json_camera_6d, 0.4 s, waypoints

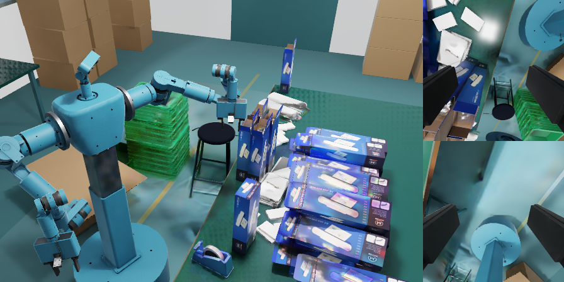R -554 495 1431, 17 89 42, -98 19 -1, 72. L 96 -65 1848, 0 82 57, -100 -5 7, 72. Base. Head 41 39. Camera 1454, 0 -83 -56
{"right": {"position": [-0.554, 0.495, 1.431], "rotation": [0.085, 0.410, -0.908, -0.982, 0.188, -0.007], "gripper": 0.072}, "left": {"position": [0.096, -0.065, 1.848], "rotation": [-0.090, 0.571, -0.816, -0.996, -0.053, 0.073], "gripper": 0.072}, "base": [0.000, 0.000, 0.000], "head": [0.721, 0.683]}

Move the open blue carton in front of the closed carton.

{"right": {"position": [-0.553, 0.495, 1.431], "rotation": [0.086, 0.410, -0.908, -0.982, 0.188, -0.008], "gripper": 0.072}, "left": {"position": [0.166, -0.148, 1.952], "rotation": [-0.309, 0.540, -0.783, -0.951, -0.176, 0.254], "gripper": 0.072}, "base": [0.000, 0.000, 0.001], "head": [0.721, 0.683]}
